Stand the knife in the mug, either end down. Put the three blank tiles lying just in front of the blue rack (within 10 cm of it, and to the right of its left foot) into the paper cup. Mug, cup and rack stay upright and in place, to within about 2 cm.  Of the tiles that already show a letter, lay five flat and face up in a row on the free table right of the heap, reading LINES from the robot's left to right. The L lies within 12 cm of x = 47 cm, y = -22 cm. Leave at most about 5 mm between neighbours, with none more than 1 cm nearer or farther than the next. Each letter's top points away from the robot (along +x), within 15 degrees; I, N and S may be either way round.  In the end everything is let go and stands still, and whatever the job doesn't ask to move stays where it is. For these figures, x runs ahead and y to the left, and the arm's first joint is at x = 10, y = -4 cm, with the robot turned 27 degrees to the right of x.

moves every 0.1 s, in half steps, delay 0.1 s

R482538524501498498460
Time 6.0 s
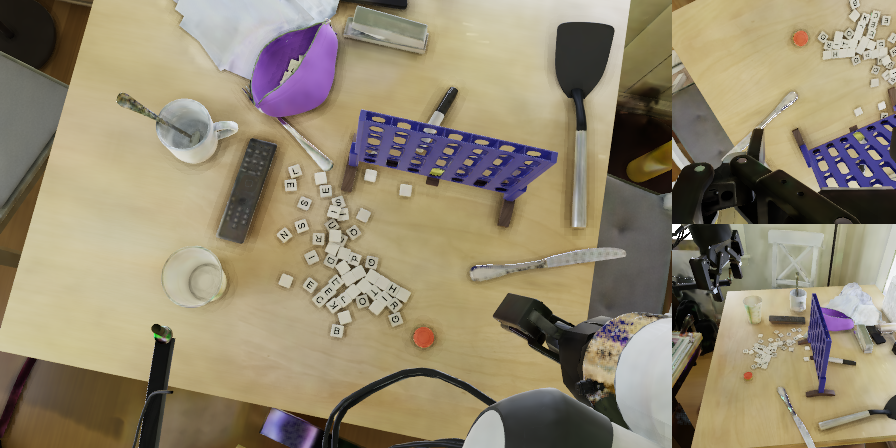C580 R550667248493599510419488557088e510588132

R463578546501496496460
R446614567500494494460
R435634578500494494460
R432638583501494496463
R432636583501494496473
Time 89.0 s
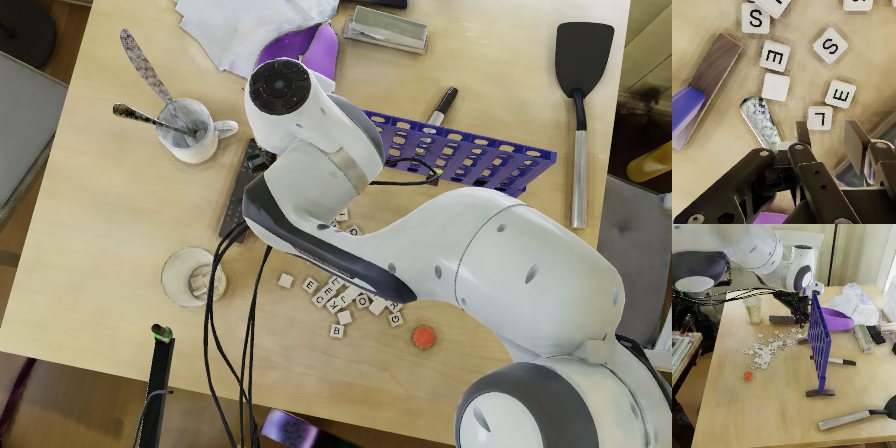C580 R482757318499600502407499464031e545635233

R496500501495496497500
hold
hold
hold
R506498498
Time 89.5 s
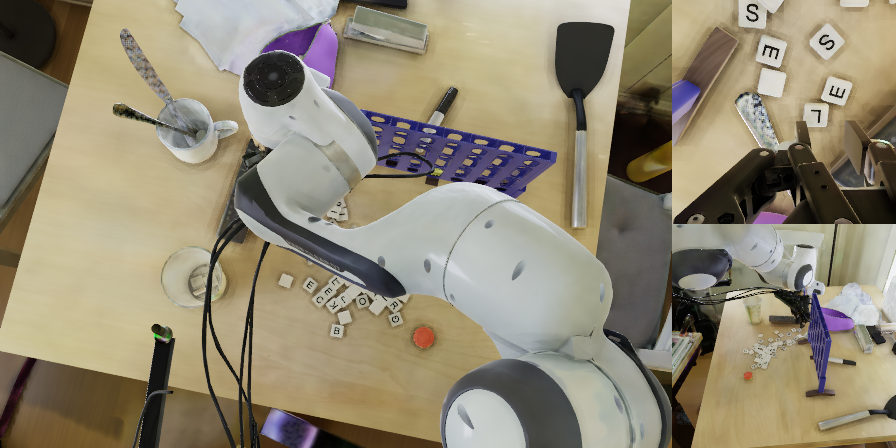C580 R481758318499600500407499463031e543636233

R506498498
R506498498
R503496497
R503496497
R501496498
R501498496
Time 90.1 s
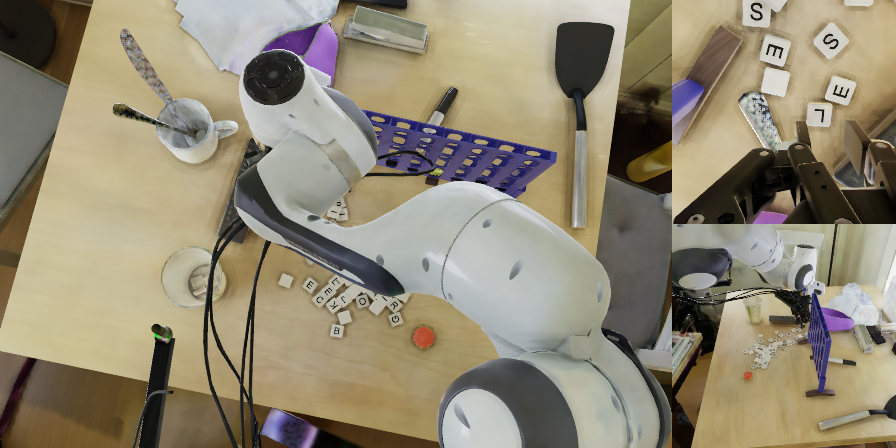C580 R482757319500600500407500463031e543635233

R501500496
R500500494
R500500494
R500510494500502500500
R503516495500504500500
R501520498501506502500
R500522500501508502500
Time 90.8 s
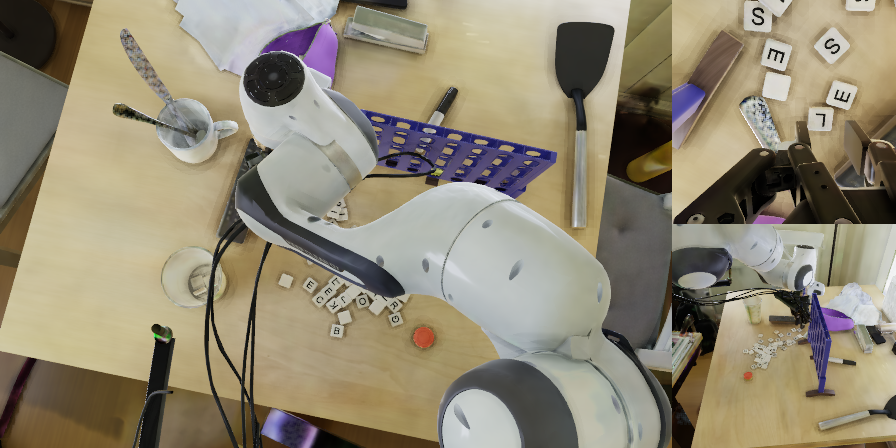C580 R483759317501600499407500463031e543635233

R495520504501510502500
R491522505503508503500
R487526506503508503500
R483526507503508503500
R481524507504506505500
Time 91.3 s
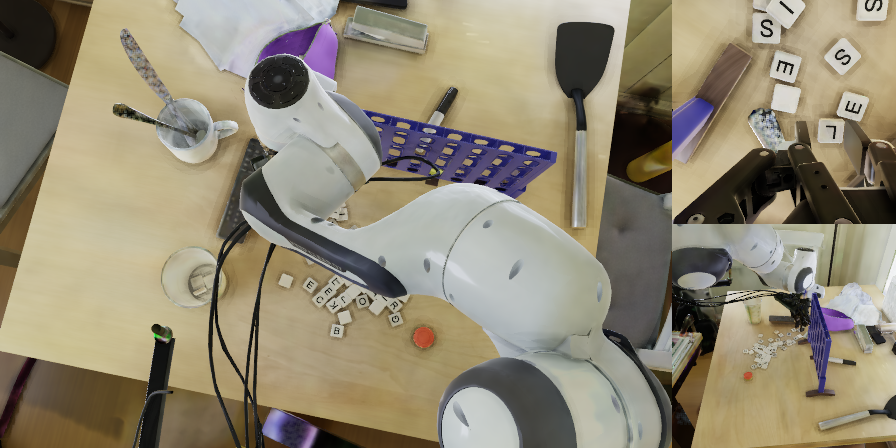C580 R485761316502600498407501464031e543636233

R480520510504506505500
R480518512504506505500
R482516511504506505500
R480516512504506505500
R485516513504504505500
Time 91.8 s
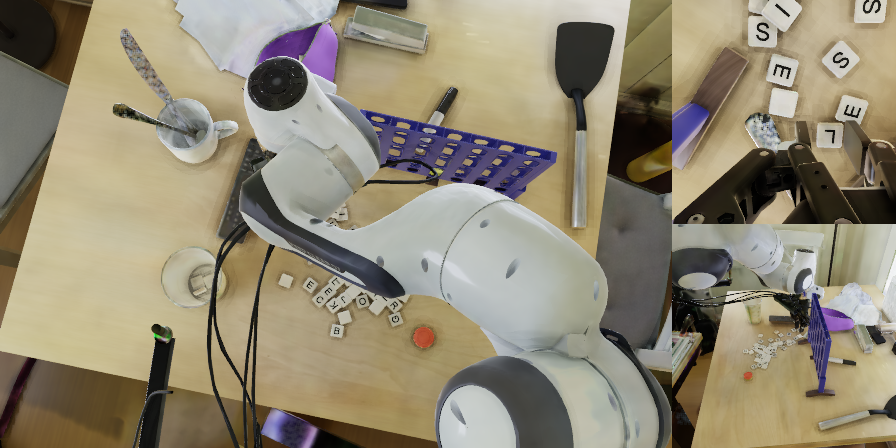C580 R483762316501600498406500466031e543637234

R489512511
R495508512
R501502510
R502500508
R501498504
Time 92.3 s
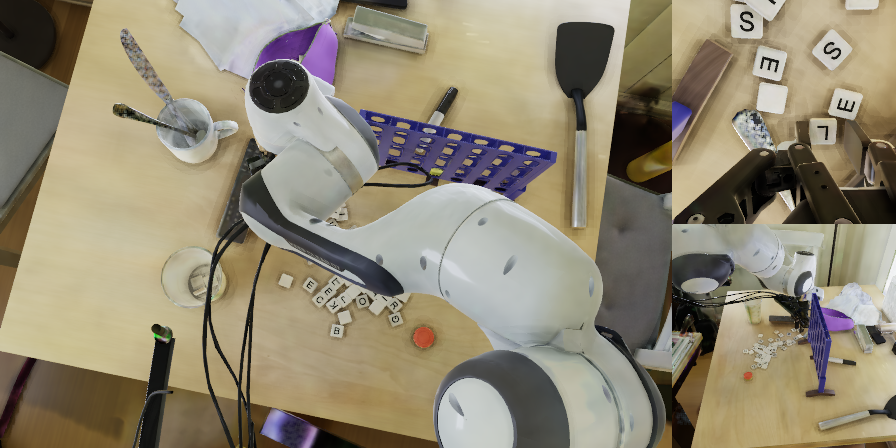C580 R482763318499600499406499467031e543638235

hold
hold
hold
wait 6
R501498498500500500468
R501496498500500500468
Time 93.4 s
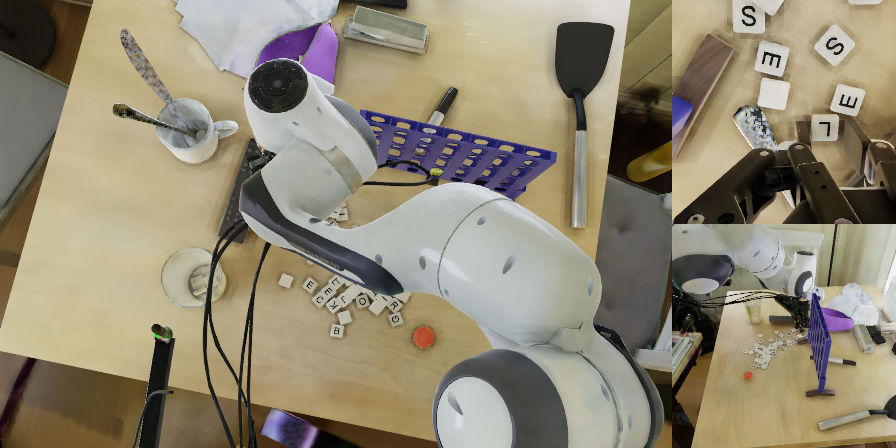C580 R482763318499600499406499467028e542638235

R501496498500500500472
R501496498500500500482
R501498498500500500482
R501498498500500500482
R501498498
R501498498
R501498498
R503498497
R503498497
R503498497
R503498497
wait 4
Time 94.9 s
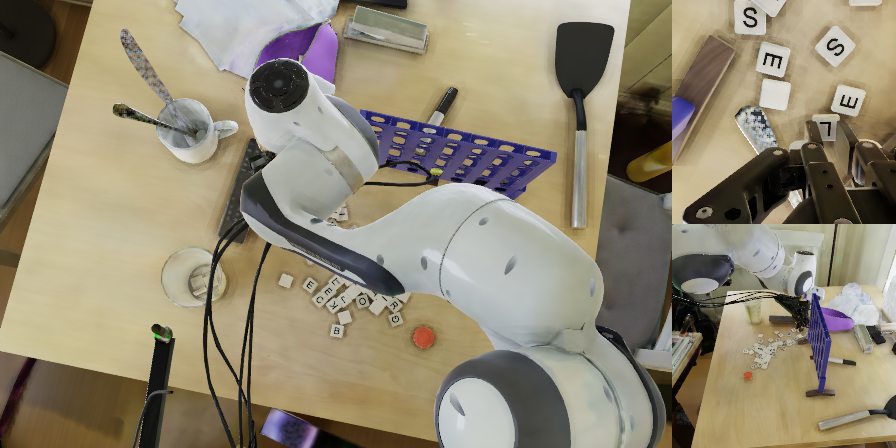C580 R482763318499600499406499467017e543638234

hold
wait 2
R500470500
R500438500
R513428463502506491490
R528428424501512483490
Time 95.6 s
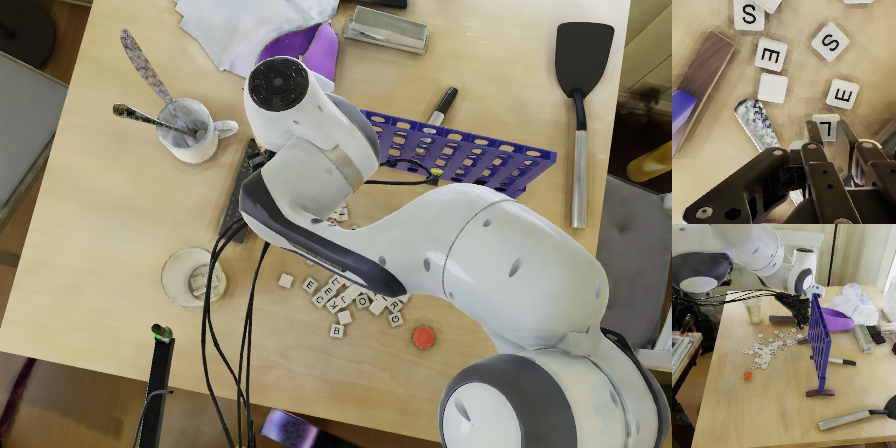C580 R482758318499600501406499467017e543634232

R549452378502516477490
R564470351502520470490
R589484351502520477490e494378421
R607488362503518482490e499386415
R630490385504516493490
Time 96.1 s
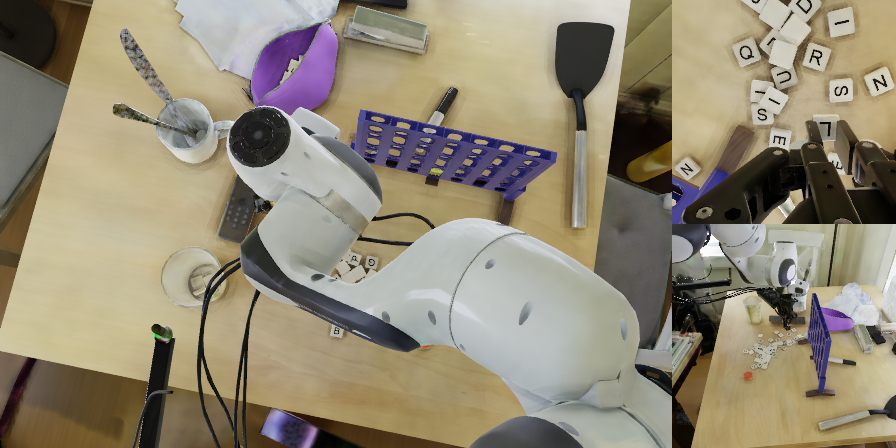C580 R491753295512599500403512477017e546618223

R645488403504516499490
R650486421504514507490
R649486431503512512490
R645488441504508515490
R641488446503506518490
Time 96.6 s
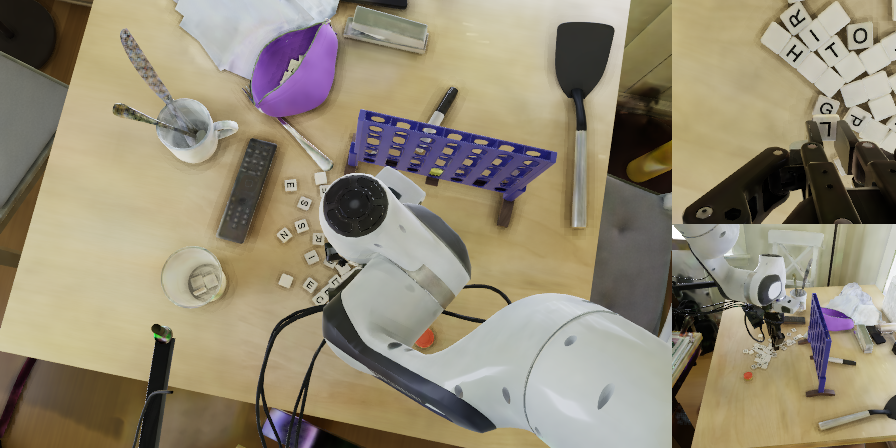C580 R520753278510599498401510488017e554606208

R638490451503506518490e533464426
R635494454503506520490e531472431
R600500472504502515490
R567504487505500511490
R528516505506496507490
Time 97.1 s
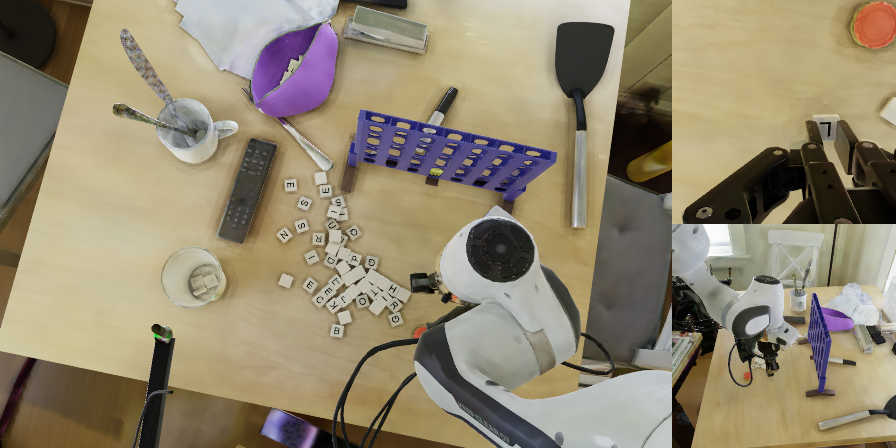C580 R546755267501600497400501495017e562603197

R502526516505494505490
R494528522505494503490
R489530528505494503490
R490528530505496503490
R491526534505496503490
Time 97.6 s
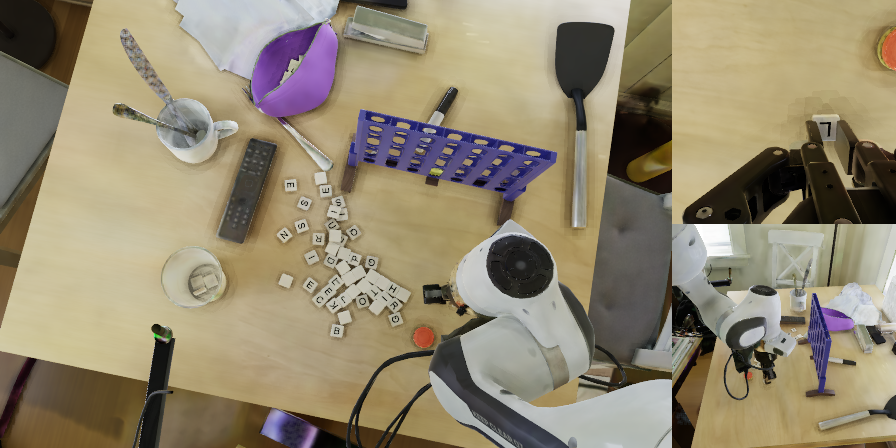C580 R546759264500600497400500494017e563604197

R494522537505498503490
R494518539507498502490
R497516540507498502490
R496516538507498502490
R496514538
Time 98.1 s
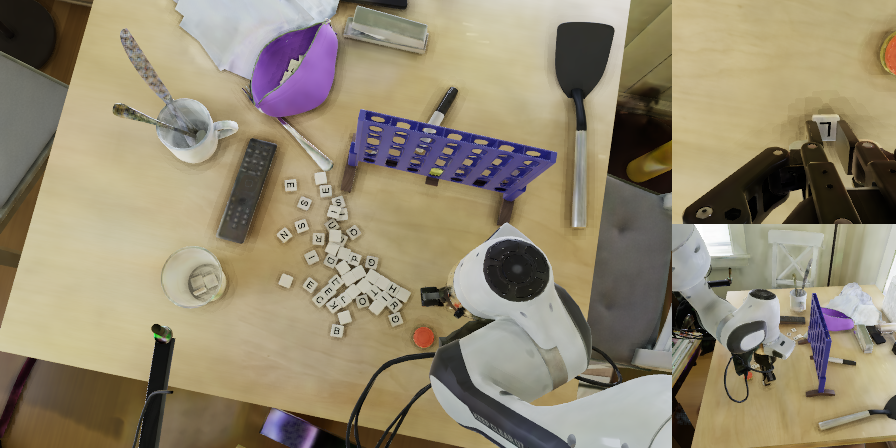C580 R546761264500600497400500493017e564605199

R496514538
R494512539
R494512539
R494510539
R496508538
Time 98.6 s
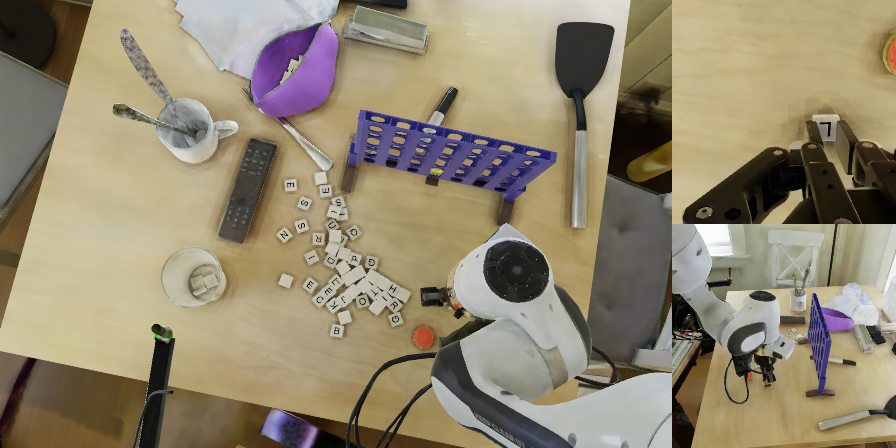C580 R546762264500600498400500493017e564606199

R496508537
R496508537
R497508532
R496508522
R499506511
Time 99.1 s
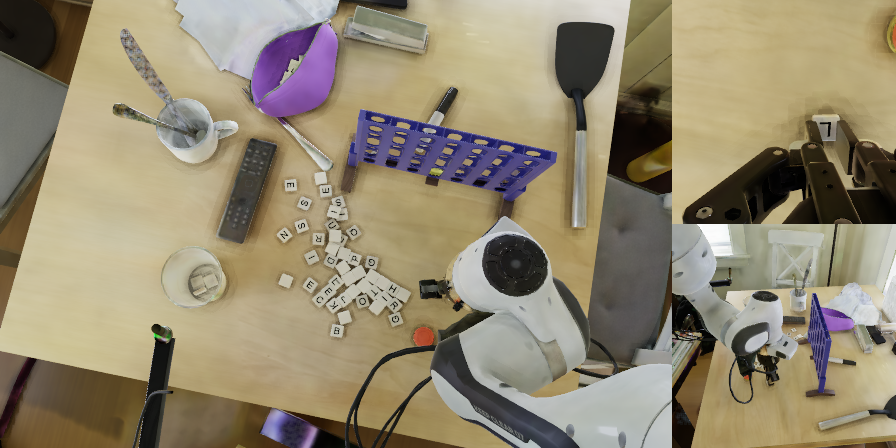C580 R546763269499600500400499493017e565607201

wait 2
R501498498
R501498496
R501498496
R501498496
R501498496
R501498496
R501498496
R501498496
R501498496500500500515
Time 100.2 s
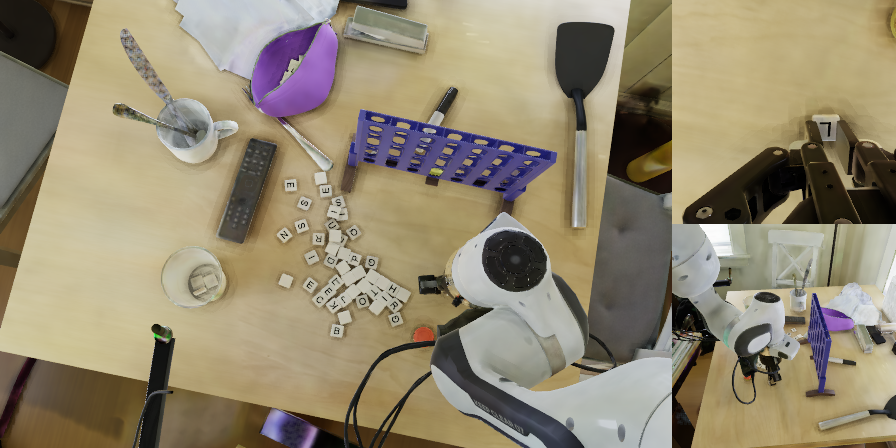C580 R545763269499600500400499493017e565608202

R501496496500500500515
R501498496500500500515
R501496498500500500508
R501496498
R502496499
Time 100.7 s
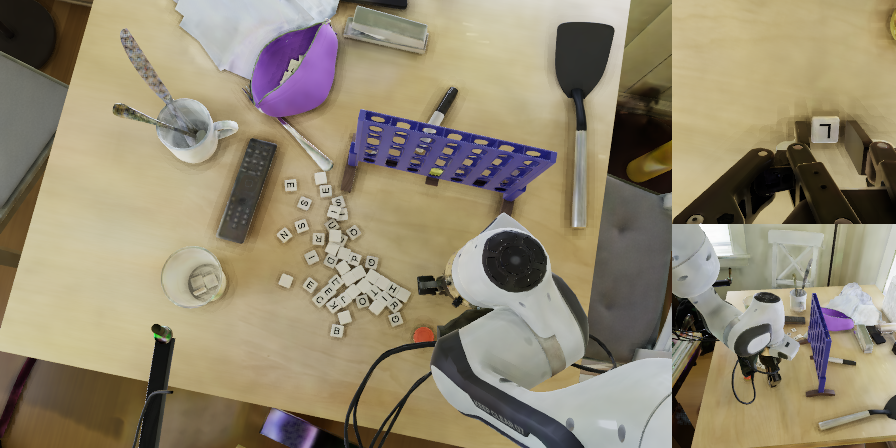C580 R546763269499600500400499493033e565608202

R500496500
R500496500
R498496501
R498496501
R498496501
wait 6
R500470500
R498442501498502501500
R462434506498524499500
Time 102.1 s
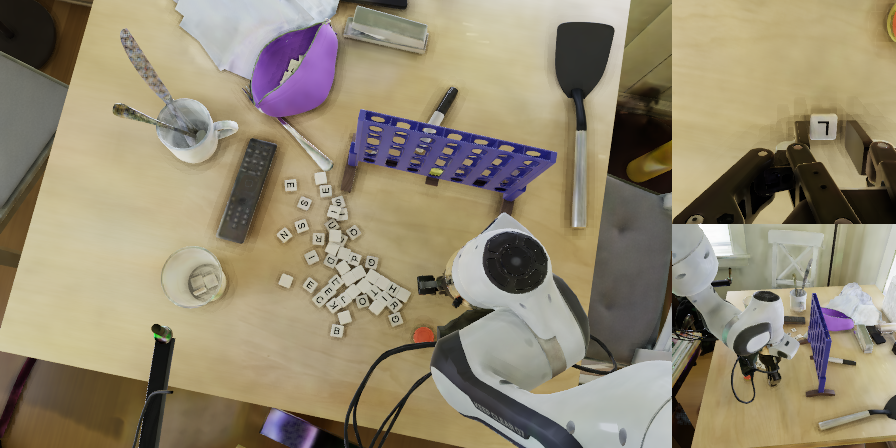C580 R545761270498600501400498494033e563606201

R429438507495544497500
R391458510493566496500
R364476513493580496500
R353488518492588494500
R351494523492592494500
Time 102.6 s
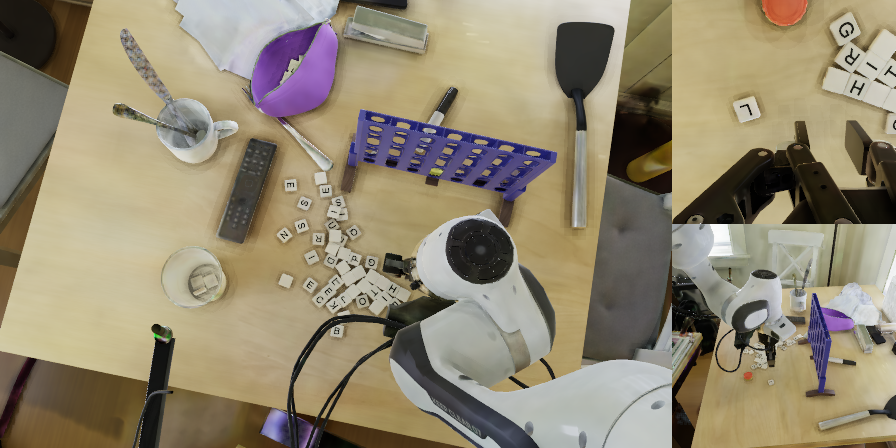C580 R525753273496600502405496531033e554602201

R358498527492594494500
R365500536494594493500e401504553
R370504540495594495500e401510553
R370508540495592495500
R401524534496570495500
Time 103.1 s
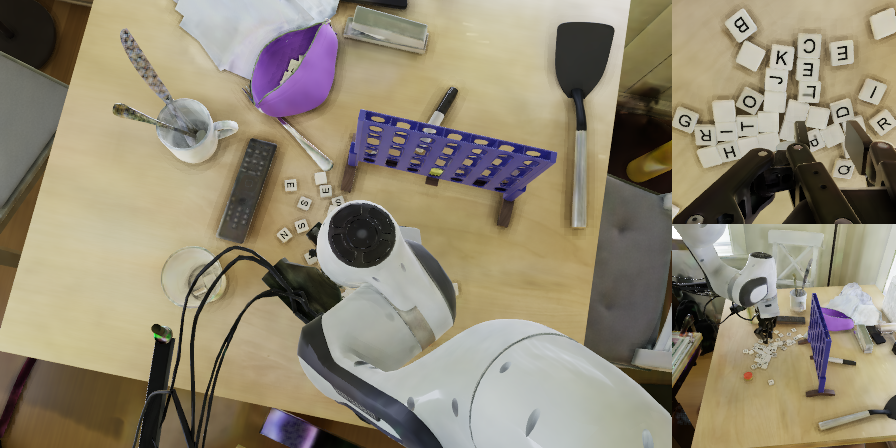C580 R496752277497600501437497578033e539601209

R435542527495550495500
R472546518495530495500
R493544512493518498500
R501536512494510500500
R499528511496506499500
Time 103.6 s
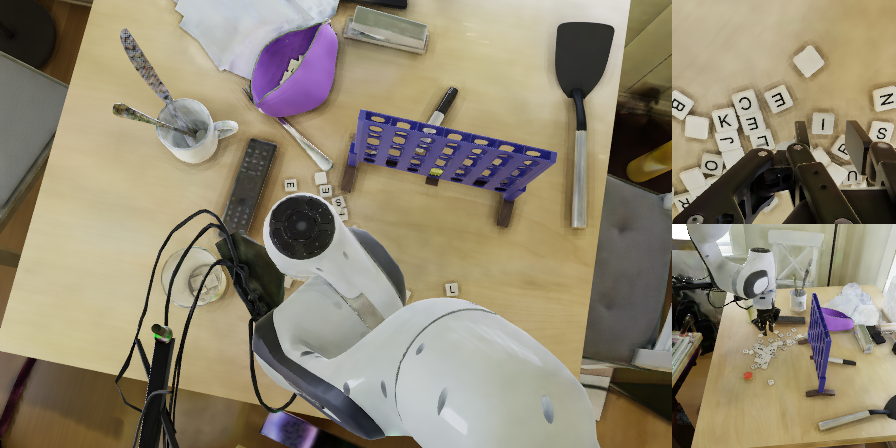C580 R489754279499600501454498589033e531603214

R496524509
R494522508
R493520506
R495516504
R499508502
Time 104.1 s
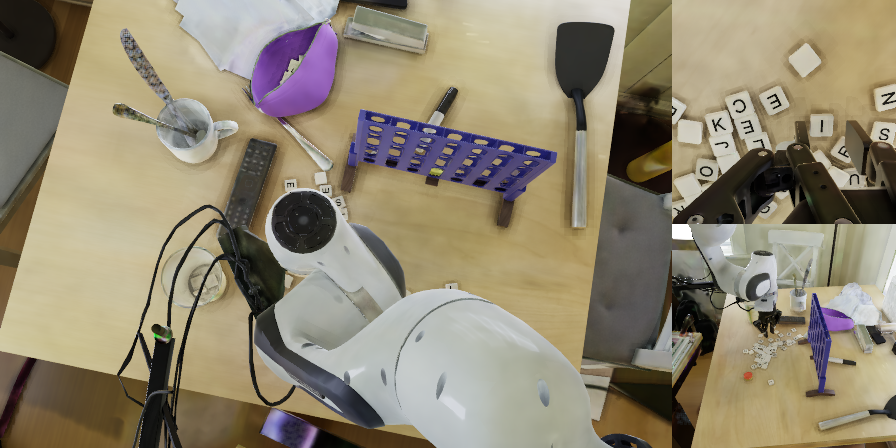C580 R488757280499600500455499589033e531605216

hold
R504498499
R506496498
R503496497
R503496497
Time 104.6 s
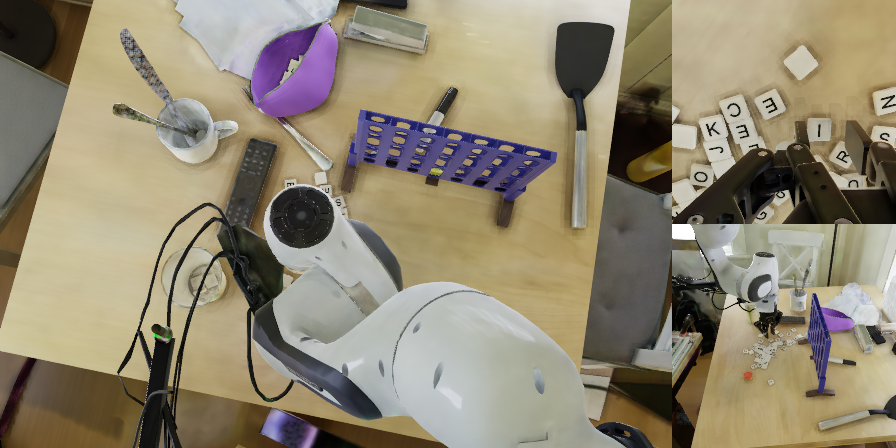C580 R488758281499600500456500590033e531606217

R501496498
R501496498
R501496498
R501496498
R502496499
R504504499
R503512497
R503518497
R501522498
R498522499
R496526499
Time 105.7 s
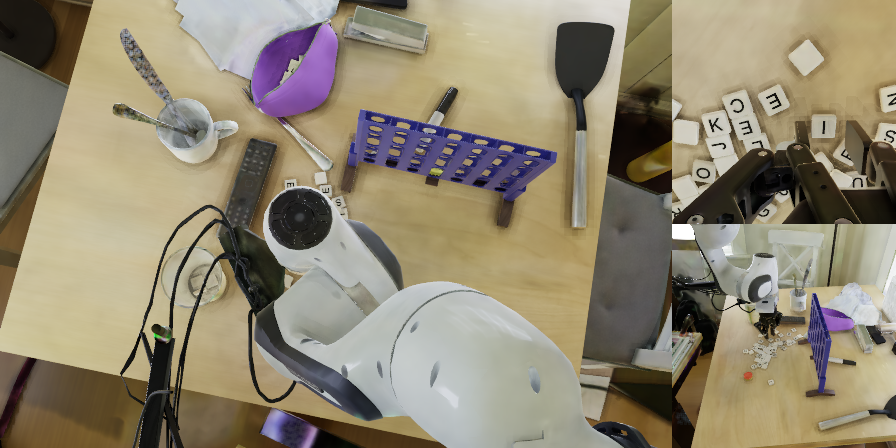C580 R489759280501600500455501589033e531607217

R494530500
R492530502
R490526503
R488522508502502506500
R488518510502502506500
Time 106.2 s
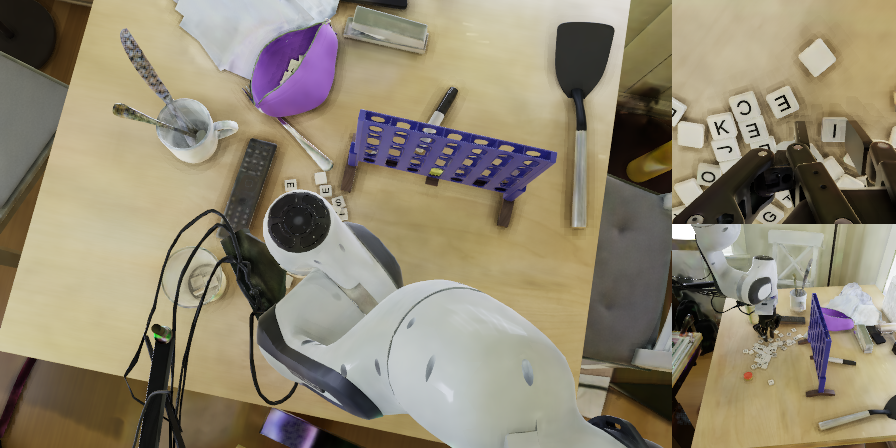C580 R490761279502600499455502589033e530607218

R486516510502502506500
R488514510502502506500
R488514508502502506500
R490514507502502506500
R491512505
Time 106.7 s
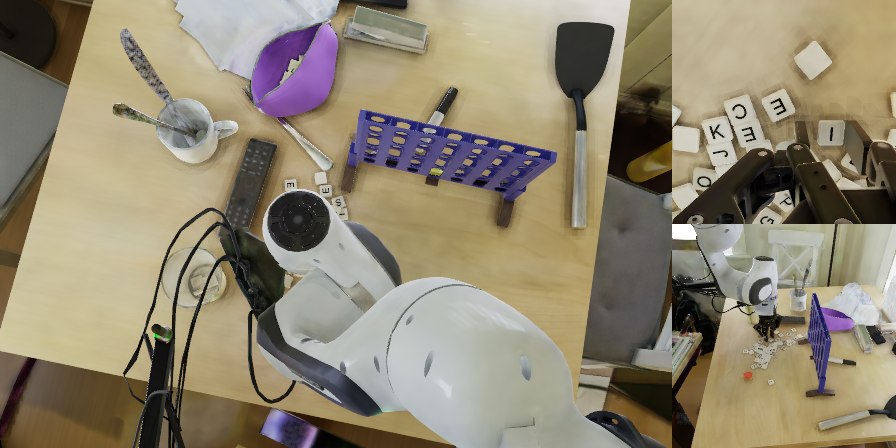C580 R489762280501600499456501590033e530608219

R495508504
hold
hold
R500496500
R502494499
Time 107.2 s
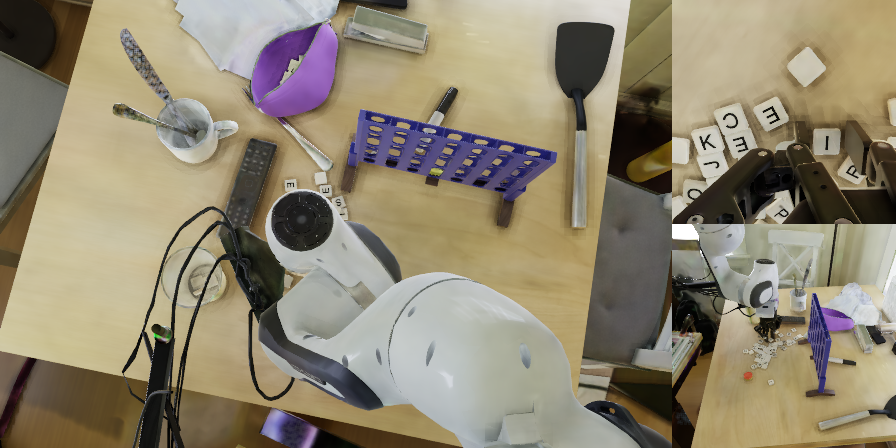C580 R488763280499600499456500590033e531610220

R502496499
R502496499
R503496497
R503496497
R503496497
R503496497
R503496497500498500467
R503494497500498500467
R503496497500500500470
R503496497500500500480
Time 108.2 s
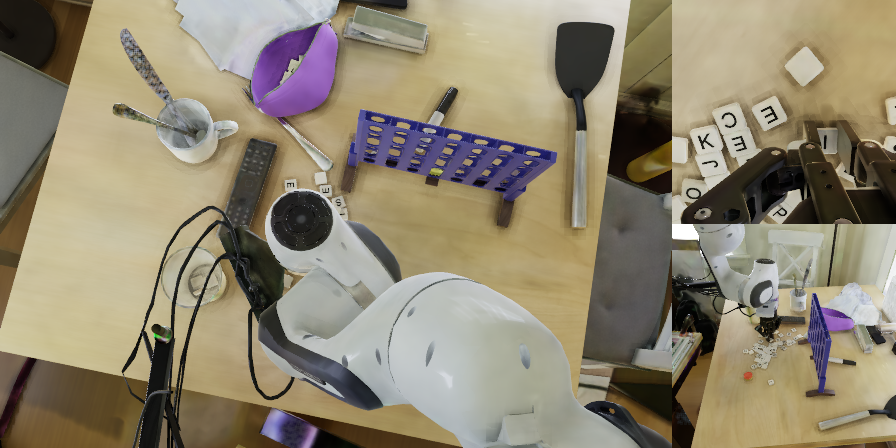C580 R488763281499600500456500590017e531610220

R503498495500500500482
R503498495500500500482
R501500496500500500482
hold
hold
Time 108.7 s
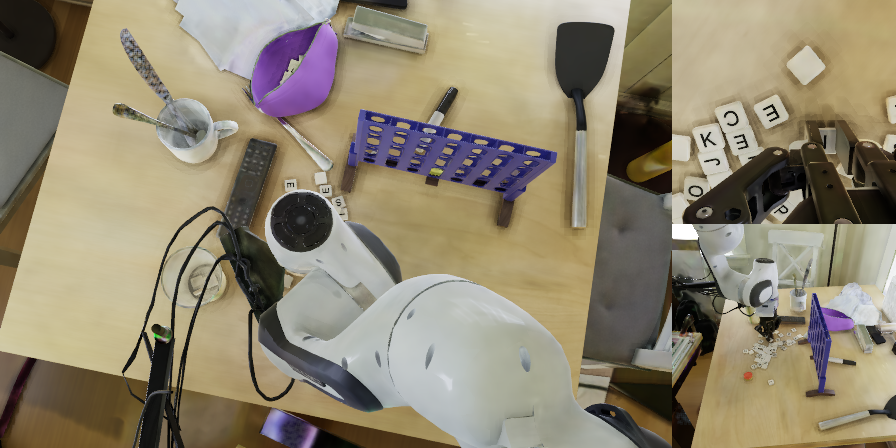C580 R488763280500600500456500590017e531609219

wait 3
R501470502
R502440499
R535428492502482501490
R569424481503462503490
R615446466503442503490
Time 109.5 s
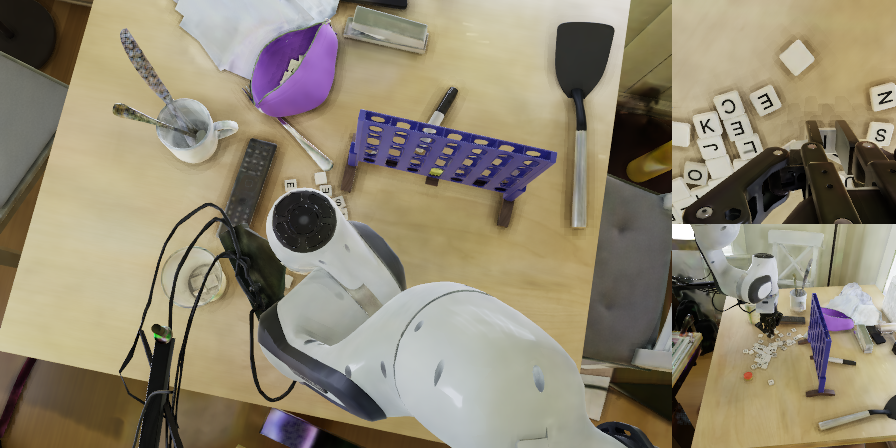C580 R493754281498600503448496585017e536605213

R641468456504430507490
R649486454505422511490
R646494457508418512490
R639496463508416514490e601498439
R635494469509414516490
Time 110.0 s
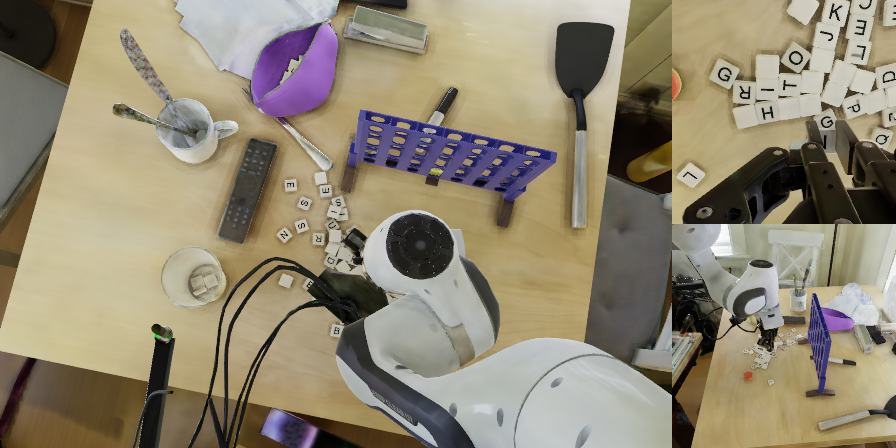C580 R521752274493600504418492556017e549600202

R632492474507412519490
R628494477506414521490
R615502482503420520490
R601508490502428520490e602548449
R564516507501446518490
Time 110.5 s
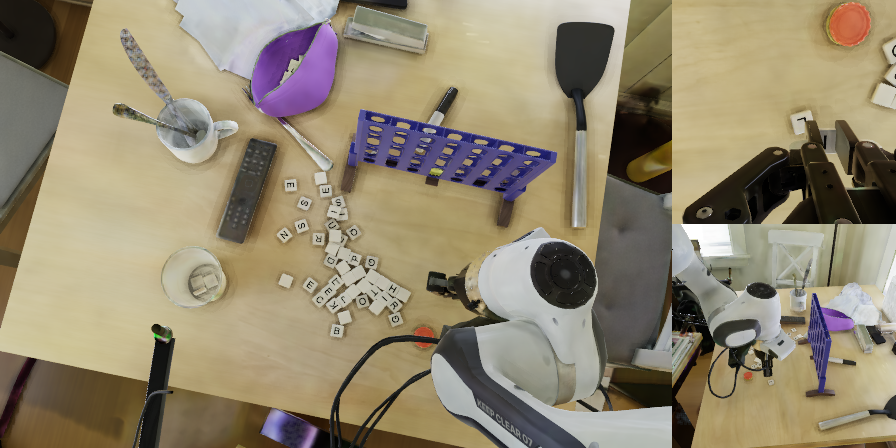C580 R548753265485599501402485509017e566602190

R534524519500462516490
R505530526499478513490
R495536526500486508490
R496534524500490506490
R499530525501492504490
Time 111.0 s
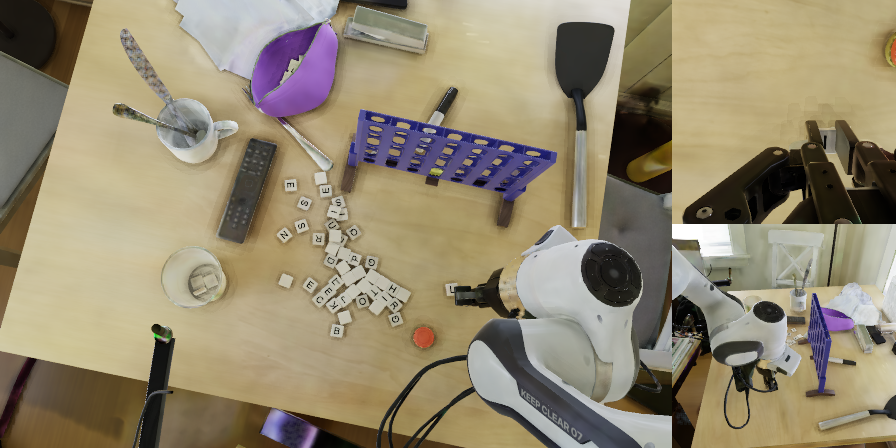C580 R552758264480598498402479495017e575608188

R499524527501494504490
R502520529
R502516529
R502514529
R502512529
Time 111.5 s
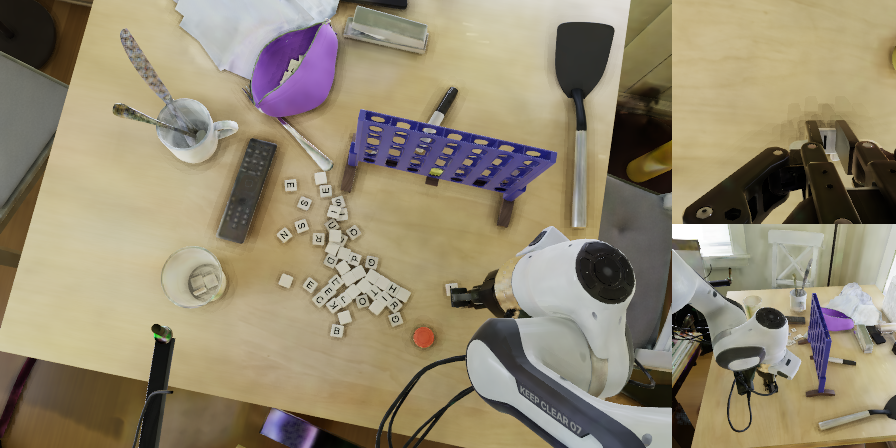C580 R551761263479598497402479494017e576610190

R504512528
R502512529
R502512529
R502510531
R502508531
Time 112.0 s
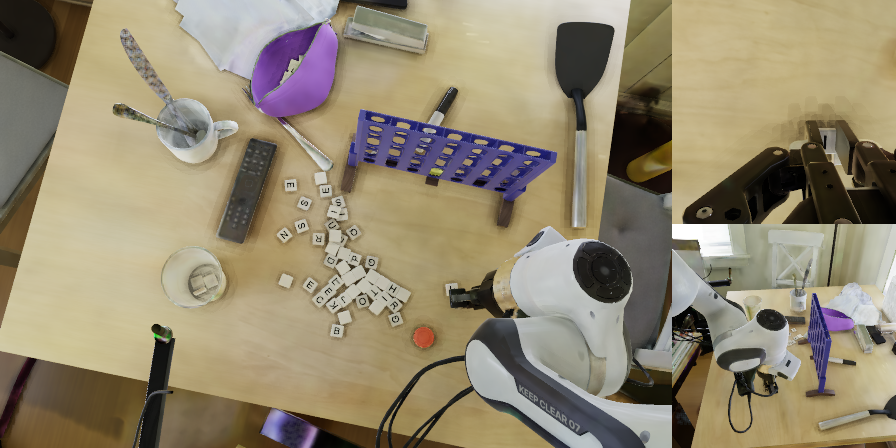C580 R551762263479598497403479494017e577611191

R502508531
R504506530
R504506528
R503506524
R500506516
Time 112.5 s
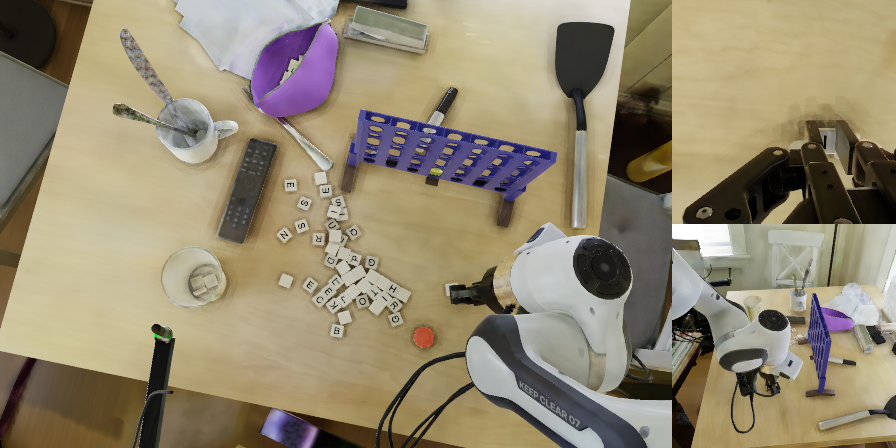C580 R551762266479598498403478493017e577612192

R500504508
hold
hold
hold
hold
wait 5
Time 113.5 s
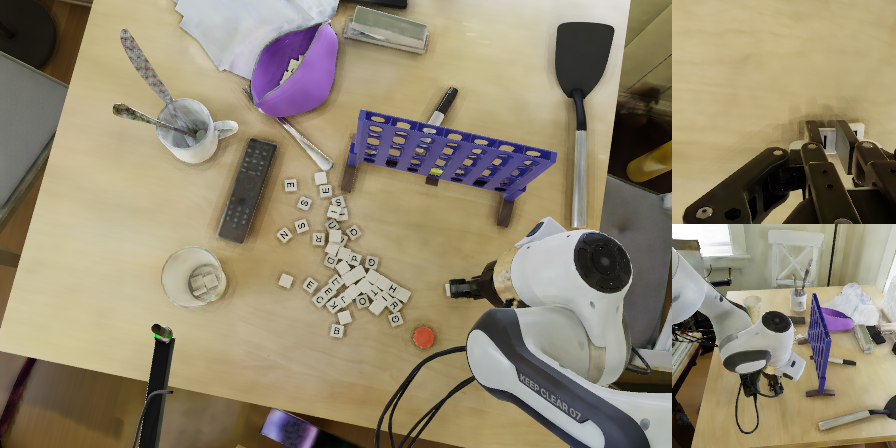C580 R551763267478598498403478493017e578613192

hold
R501498498499500498514
R501498498499500498510
R501498498499500498510
R503500495
R500500500500500500500
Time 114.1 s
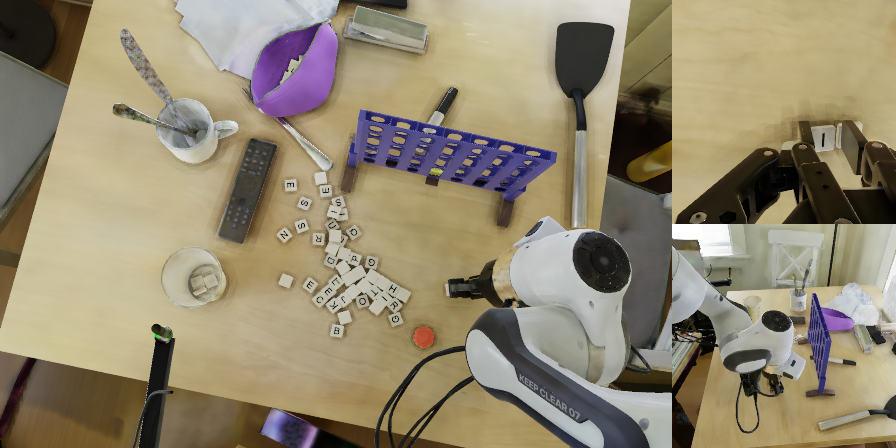C580 R551763268478598498403478492027e577613192

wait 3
R498472501
R498444501
R465432510499512496505
R433428513498524492505
R394446515495538489500
R369462522494546485500
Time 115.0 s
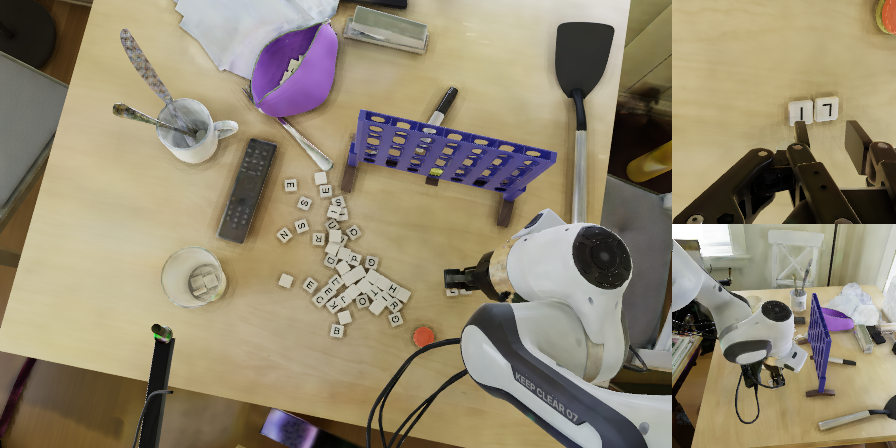C580 R544756272478598502402478499032e573609193

R357476530493552483500
R358482533495556483500
R363484536495558483500
R370484539495558483500e361470560
R373484542495558483500e367478552
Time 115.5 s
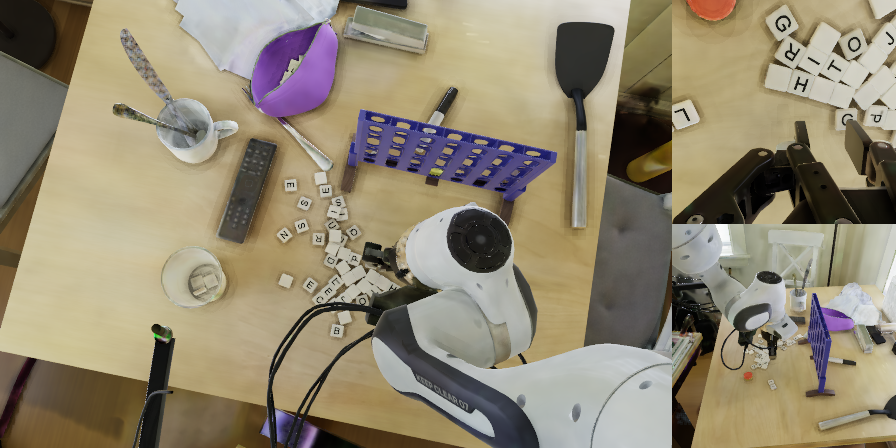C580 R516754277486599503405486529032e555605205

R372484548495558483500
R369486551496558485500
R370490547492558486500
R377498543488558487500
R378506540486556487500
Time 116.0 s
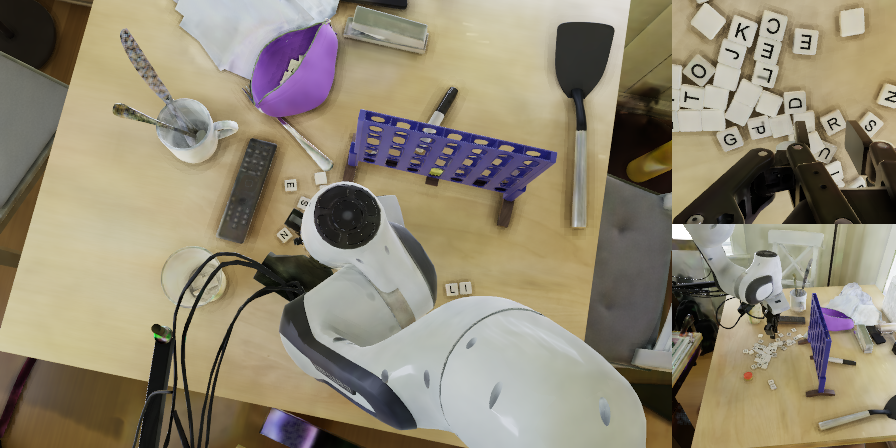C580 R488751286496600505420494560032e534605214

R407530530487544491500
R435552520490534493500
R469552509491522496500e470542542
R490542503491516496500
R498526501493512498500
